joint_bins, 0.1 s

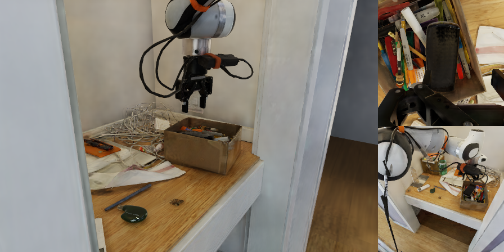R joints -6 38 -15 -80 10 119 -16, 700 -210 192, 3 1 -100, 10 100 1, 78. Camera 202 413 413, 60 -72 -33, -77 -64 0

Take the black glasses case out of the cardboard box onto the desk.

127 131 128 132 128 128 128 226
